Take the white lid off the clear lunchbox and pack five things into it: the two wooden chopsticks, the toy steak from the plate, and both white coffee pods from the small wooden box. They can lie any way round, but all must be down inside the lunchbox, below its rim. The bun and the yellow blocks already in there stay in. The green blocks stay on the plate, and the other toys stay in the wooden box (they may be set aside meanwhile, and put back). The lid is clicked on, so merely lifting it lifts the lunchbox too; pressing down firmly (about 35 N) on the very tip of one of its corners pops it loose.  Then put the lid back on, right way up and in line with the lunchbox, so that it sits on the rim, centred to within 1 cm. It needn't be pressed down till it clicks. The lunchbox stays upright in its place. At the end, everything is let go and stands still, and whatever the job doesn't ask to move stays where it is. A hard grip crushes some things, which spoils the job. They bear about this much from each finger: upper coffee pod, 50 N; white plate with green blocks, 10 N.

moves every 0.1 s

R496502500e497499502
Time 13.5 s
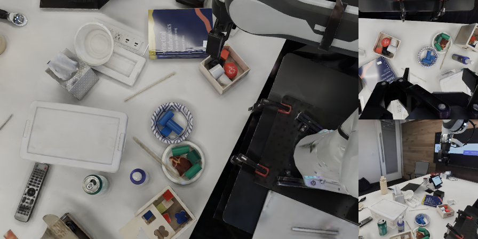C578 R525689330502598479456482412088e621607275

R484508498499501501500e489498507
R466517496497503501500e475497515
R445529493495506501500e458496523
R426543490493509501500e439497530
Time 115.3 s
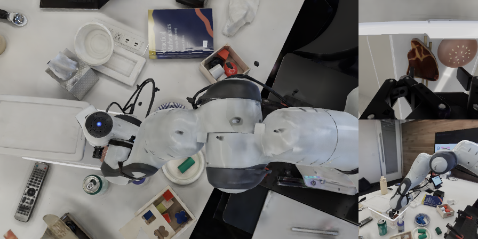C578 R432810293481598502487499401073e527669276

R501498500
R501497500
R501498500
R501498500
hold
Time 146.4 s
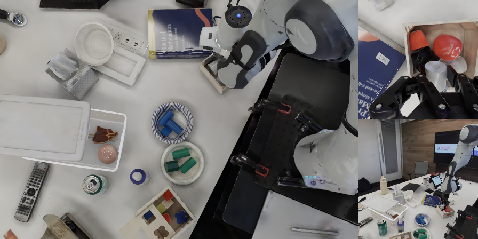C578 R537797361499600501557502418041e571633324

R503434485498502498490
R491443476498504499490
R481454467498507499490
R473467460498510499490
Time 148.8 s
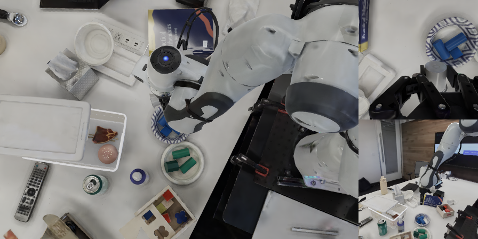C578 R486777322494600502524503403041e559625296

R474495476498510498490
R472495475497511498490
R471495475497511498490
R467494473497512498490
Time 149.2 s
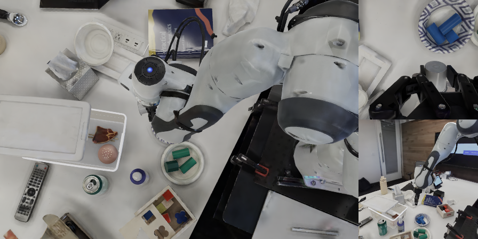C578 R476776316493600502517503401041e555627292

R474494477498510498490
R472494475498510497490
R471495473497511497490
R466494471497512498490
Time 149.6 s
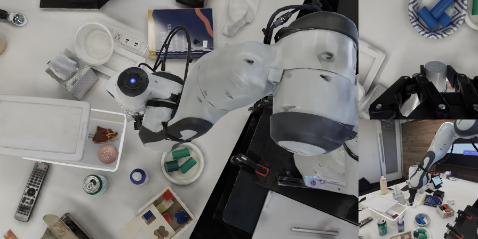C578 R467775309493600502510503400041e551629288

R473495476497510498490
R472495475498510498490
R471495474497511498490
R466494471497512498490
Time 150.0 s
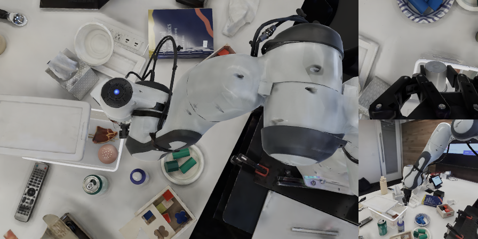C578 R457774303492600502502502400041e548632285

R473495475497510497490
R471496474497510497490
R469497473497511497490
R469497473497511498490
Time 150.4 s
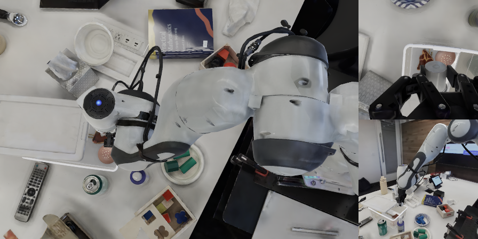C578 R448774296491600502495501400041e544636282

R473506475498510498490
R478516478498509498490
R488527484498507497490
R495534489498506497490
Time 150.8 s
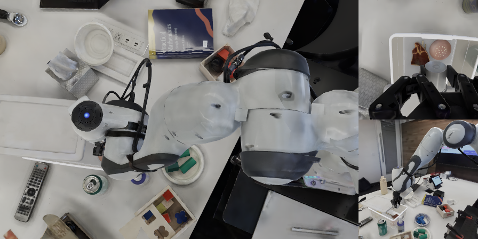C578 R442779291491600502490501400041e539642279

R498540493498505497490
R498543495498504498490
R497534495498504499490
R489531496498503502490
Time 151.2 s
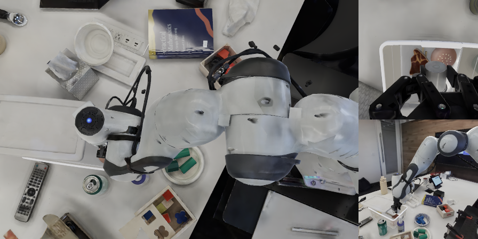C578 R442791291493600502489502401041e534650279

R482526497498503504490
R479523497498503505490
R480520497498503505490
R485514496498503504490
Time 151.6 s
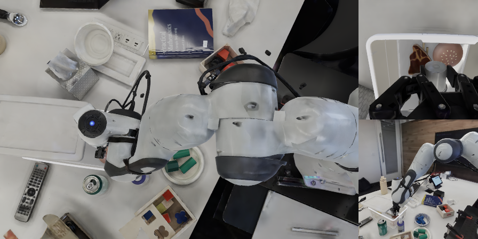C578 R437799292489599503489502401041e531657279

R485509497498503503490
R485504497498503503490
R485501497498503503490
R486501497498502503490
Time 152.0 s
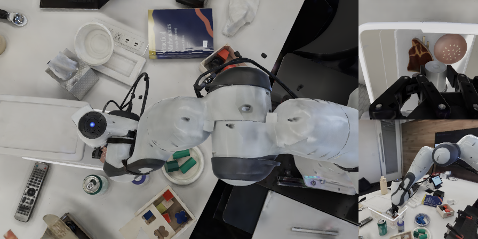C578 R434801292485599503489502401041e529661279

R488501497498502503490
R489502497498503503490
R489502497498503503490
R491501497498503502490
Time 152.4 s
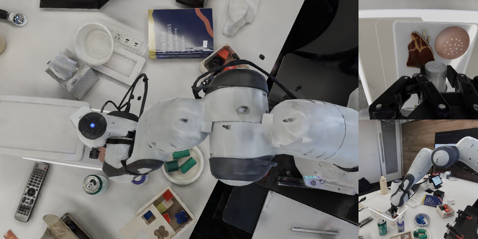C578 R431803292482598504489502401041e529664279

R494500497498502501490
R496498497498502501490
R498497497498503500515
R499497497498503500515
